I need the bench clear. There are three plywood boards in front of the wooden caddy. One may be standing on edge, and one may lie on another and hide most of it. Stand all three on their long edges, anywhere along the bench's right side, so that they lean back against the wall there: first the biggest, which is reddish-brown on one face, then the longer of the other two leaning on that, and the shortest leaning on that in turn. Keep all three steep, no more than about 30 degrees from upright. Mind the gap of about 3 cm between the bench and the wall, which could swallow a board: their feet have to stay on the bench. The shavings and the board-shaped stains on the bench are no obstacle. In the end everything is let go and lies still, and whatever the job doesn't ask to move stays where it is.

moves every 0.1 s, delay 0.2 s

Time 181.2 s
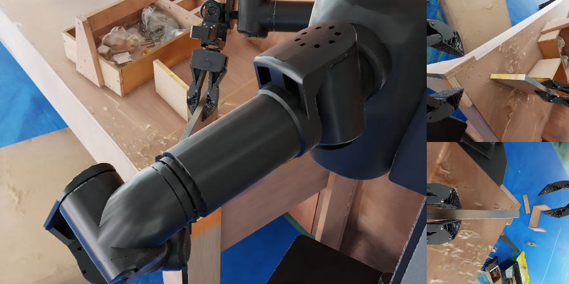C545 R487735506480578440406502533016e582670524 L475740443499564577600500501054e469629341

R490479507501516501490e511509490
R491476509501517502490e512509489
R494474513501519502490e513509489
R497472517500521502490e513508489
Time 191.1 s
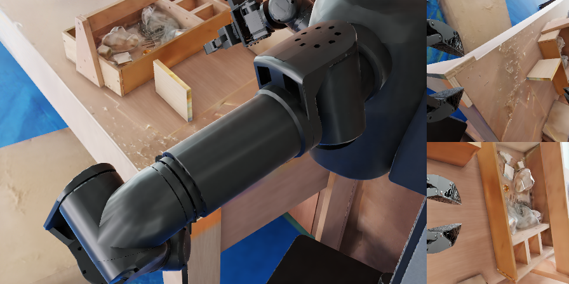C545 R494732576458571556582504556033e586685492 L475740443499564577600500501054e469629341

R463489454498498497500e480497499
R471490458499498497500e483497499
R476491461499498497500e485497499
R482492468499499497500e487497499
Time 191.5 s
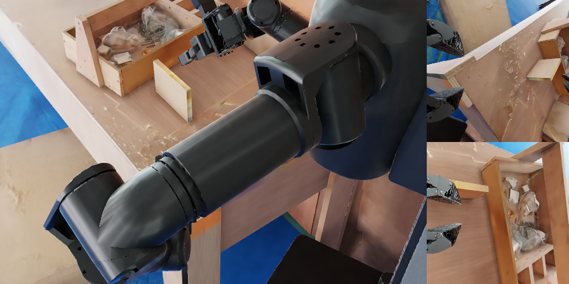C545 R479728557460575554582503557033e579684492 L475740443499564577600500501054e469629341

R487493477500499498500e490498499
R492496487e494499499
R496498494e497499500
R498499498
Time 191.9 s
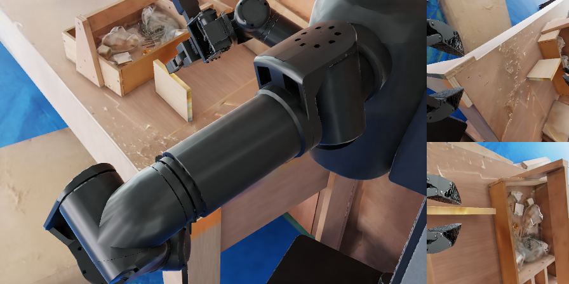C545 R472726546462576552582500558033e574683492 L475740443499564577600500501054e469629341

hold
hold
hold
R498505501500499500513
R497511503500499500513
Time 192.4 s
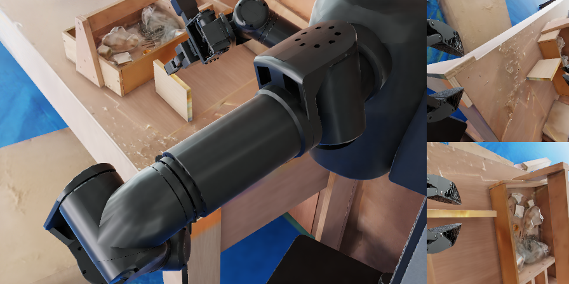C545 R472725545462576552581500558033e574683492 L475740443499564577600500501054e469629341

R499510504500500499510
R499509504e505497519
R497509504e506496523
R499512506
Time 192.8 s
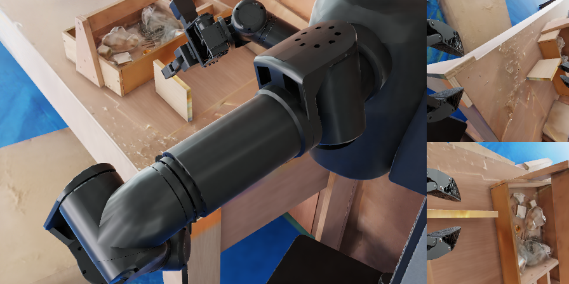C545 R471729546462577552581501558045e574683493 L475740443499564577600500501054e469629341

R497510503
R498508503
R499507504e504495517
R499507503e504494520
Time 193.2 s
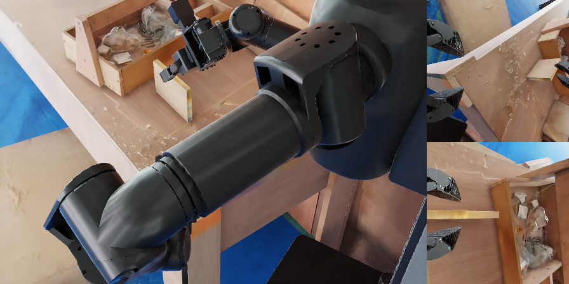C545 R470733547462577552581500558046e575682499 L475740443499564577600500501054e469629341

R500507505
R498506501
R498505502
R499504502e501496512
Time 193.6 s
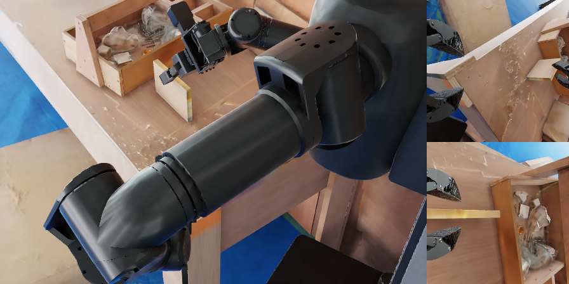C545 R469735548462577552581500558046e576680504 L475740443499564577600500501054e469629341

R499504501e502495514
R500504503
R499505502
R499504502
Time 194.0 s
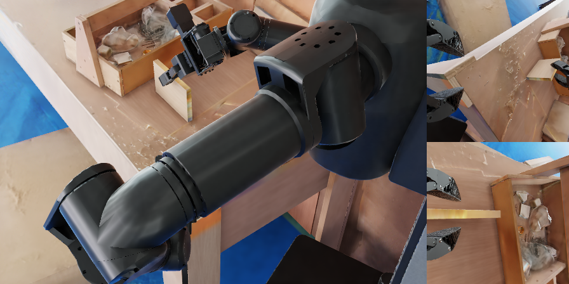C545 R469737549462577552581500558046e577679507 L475740443499564577600500501054e469629341

R499504502
R498504502e500496509
R498504501e500495510
R500504503
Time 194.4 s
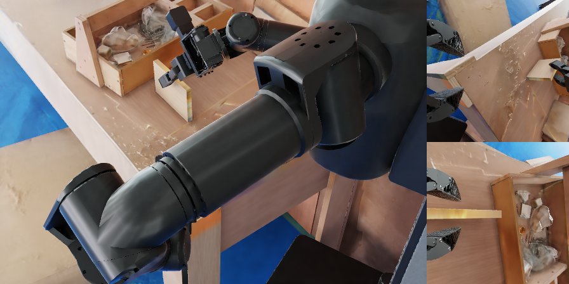C545 R468739549462577552581501558046e576679507 L475740443499564577600500501054e469629341

R500504502
R500503502
hold
hold
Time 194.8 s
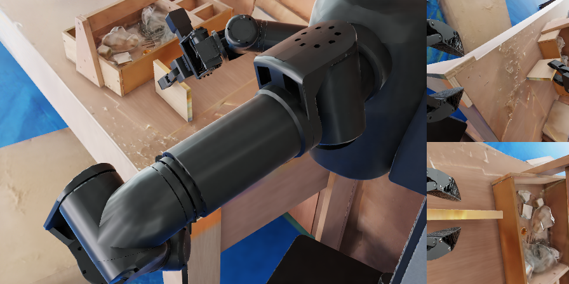C545 R468741550462577552581500558046e576678509 L475740443499564577600500501054e469629341

hold
hold
R500500501501500500460
R500500500500500500460
R500500499500500500464
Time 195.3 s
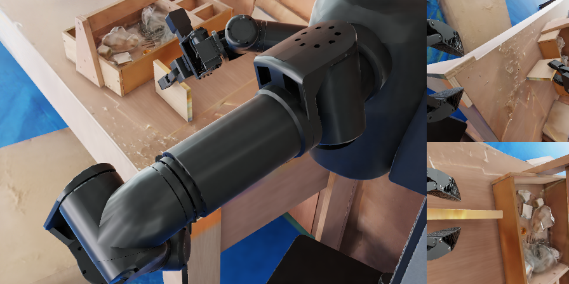C545 R468741550462577552581500558042e576678510 L475740443499564577600500501054e469629341

R500500500500500500483
R500500500500500500485
R500500500500500500485
R500500500500500500485
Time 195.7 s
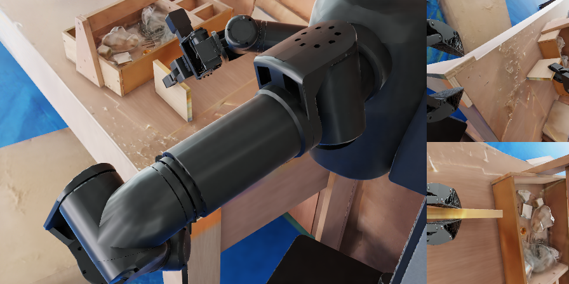C545 R468741550462577552581500559016e576678509 L475740443499564577600500501054e469629341

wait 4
R499498502e501500500
R499493508500497502490e504501499
R500486517501495504490e510503499
R506480528502495506490e515504498
R516478537502494505490e519505498
R531480546502495502490e521505498
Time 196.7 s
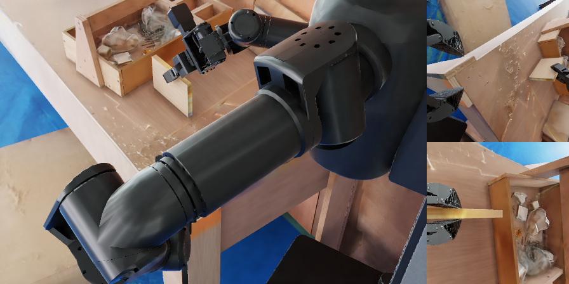C545 R468738554457575550577502564016e578678509 L475740443499564577600500501054e469629341

R545482552502498500490e523504497
R559486553501500498490e525504496
R569490549500502496490e525504496
R574493544500504495490e524503495
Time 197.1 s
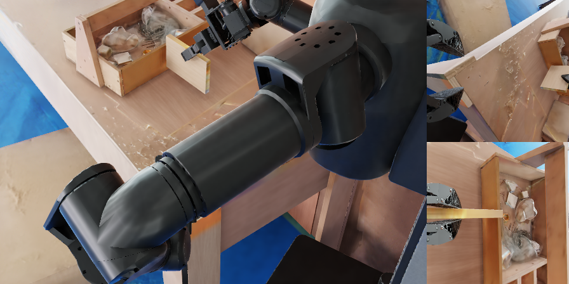C545 R481732571452574548572501570016e586680508 L475740443499564577600500501054e469629341

R569494535499505496490e521502495
R558496525499505496490e517501496
R536496515499503498490e510500498
R514496506e504500499
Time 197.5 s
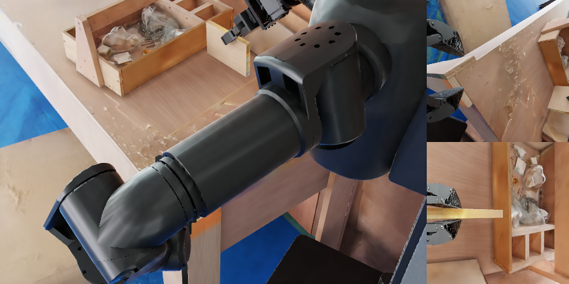C545 R510730586460578548574497567016e595681506 L475740443499564577600500501054e469629341

R502497502
R499498501
R499498500
R499498500
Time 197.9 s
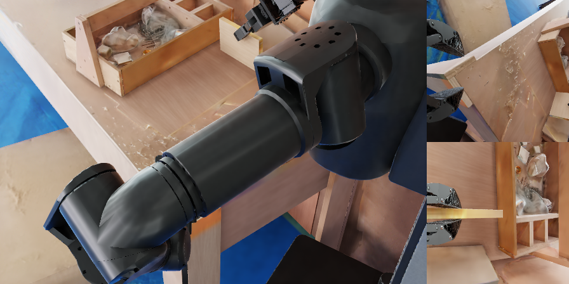C545 R516730588462579548575497566016e597681506 L475740443499564577600500501054e469629341

R499498500
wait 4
R504503503500502501490e501501496
R515511510500504502490e504504489
R531522515499506503490e507506481
R544529516499507502490e510507476
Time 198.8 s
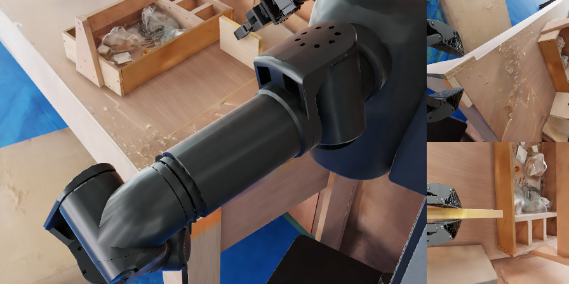C545 R517730590461578550576497564016e597682504 L475740443499564577600500501055e469629341

R546528512499506501490e511506477
R534520506500504500490e508504484
R516510501e504502492
R503504499
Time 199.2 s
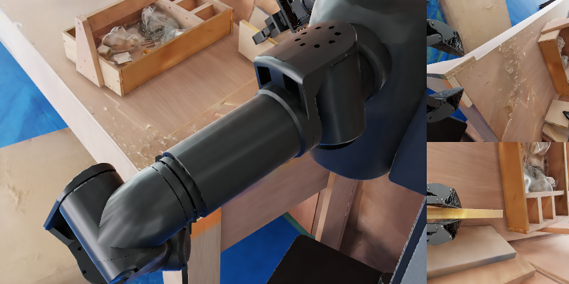C545 R532738596463576553581500558016e600684497 L475740443499564577600500501055e469629341

hold
hold
hold
R500501500499500500519
R500500500499500500519
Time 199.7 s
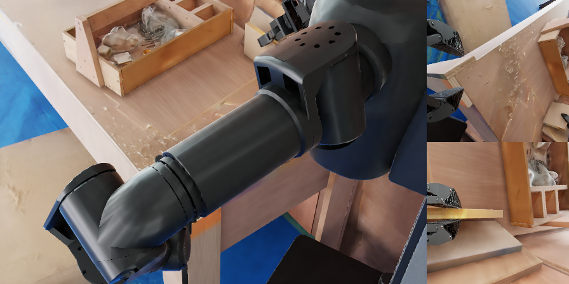C545 R534740596463576553582499557016e601684495 L475740443499564577600500501055e469629341

R500500500500500500517
R501501500500500500507
hold
hold
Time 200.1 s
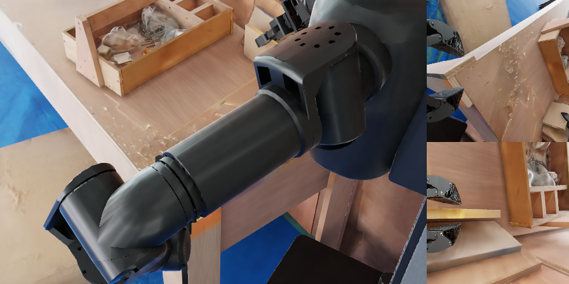C545 R534740596463576553582500557033e601684496 L475740443499564577600500501055e469629341

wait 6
R500489500501500501500e503500499
R501466499504500503500e509500496
R502445499507500505500e513500494
R503452498507500504500e512500495
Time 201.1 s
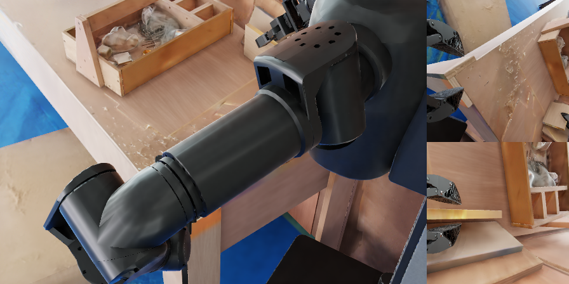C545 R534737595462576553582501557033e602684495 L475740443499564577600500501055e469629341

R503476500504500501500e506500497
R501494500
R499498501
R498497501
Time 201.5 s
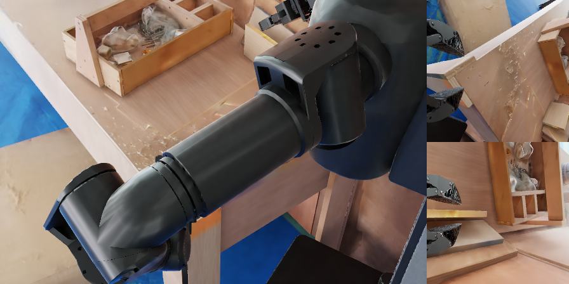C545 R535724594460571557582500557033e605684494 L475740443499564577600500501055e469629341

R499497501
R499497501
R499498501
hold
hold
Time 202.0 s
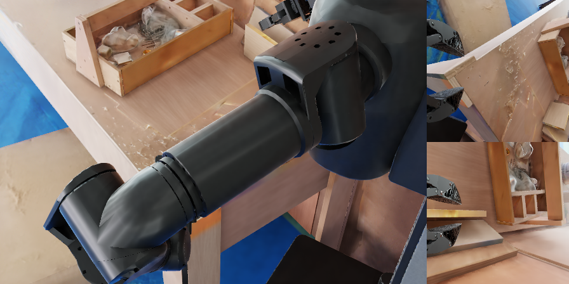C545 R535723594460571558582500557033e604684493 L475740443499564577600500501055e469629341

hold
R485513494e490503492
R453536479e470507479
R440544467e464507475
R461526474497498501500e479503485
R490506493
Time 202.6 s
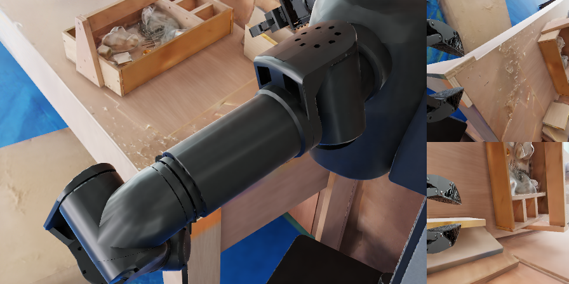C545 R525731591460570559582499557033e599685490 L475740443499564577600500501055e469629341

hold
hold
hold
hold
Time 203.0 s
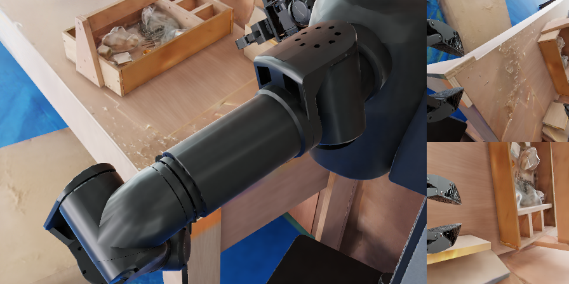C545 R519734587459571558582500558033e595686488 L475740443499564577600500501055e469629341

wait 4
R512504509e508499504
R535510525e523497514
R545510532e528495517
R530506519e516497510
R507501504
hold
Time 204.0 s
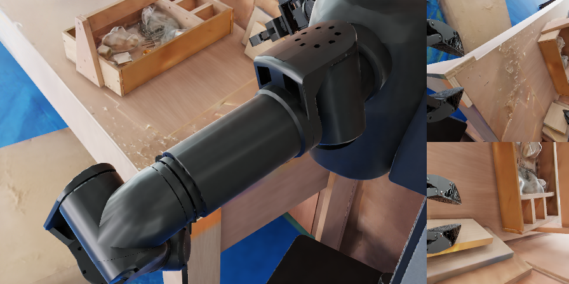C545 R530737595459571558582500557033e601685491 L475740443499564577600500501055e469629341

hold
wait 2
R495496495e499501498
R484487481500501500500e496502492
R472476463e493503484
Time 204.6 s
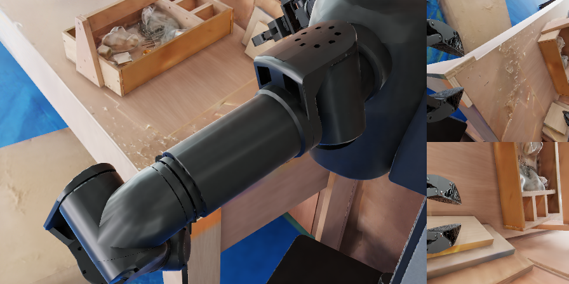C545 R531737595460571558582500557033e602685491 L475740443499564577600500501055e469629341

R465467449e491504479
R468463446e491503478
R474465452e492502481
R484475469501498501500e495501488
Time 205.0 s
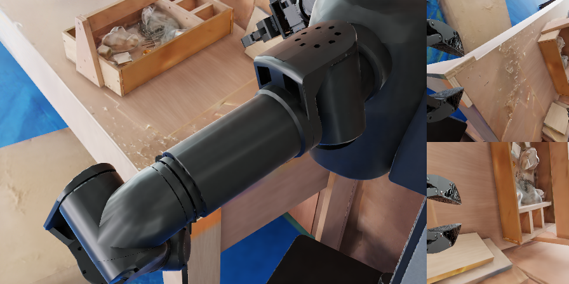C545 R521728580461572558583500556033e599686486 L475740443499564577600500501055e469629341

R493489487e498500494
R500498497
hold
hold
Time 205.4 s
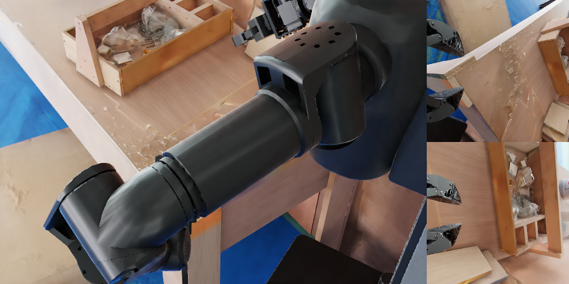C545 R515720569459571558582500558033e597687481 L475740443499564577600500501055e469629341

hold
hold
hold
hold
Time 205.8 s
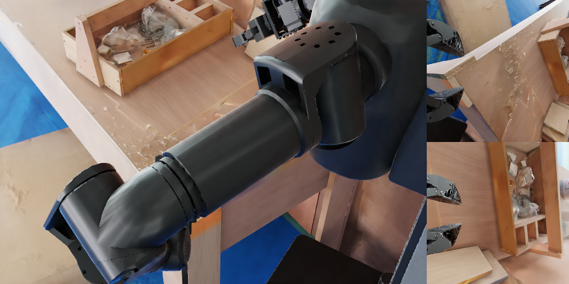C545 R515720569459571558582500558033e597687481 L475740443499564577600500501055e469629341

hold
hold
hold
hold
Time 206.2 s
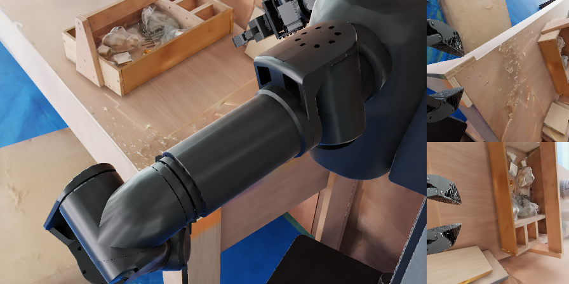C545 R515720569459571558582500558033e597687481 L475740443499564577600500501055e469629341

hold
hold
hold
hold
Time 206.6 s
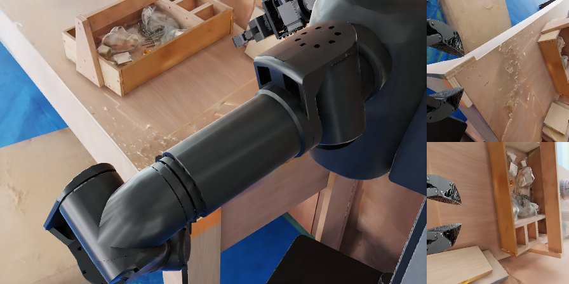C545 R515720569459571558582500558033e597687481 L475740443499564577600500501055e469629341

done
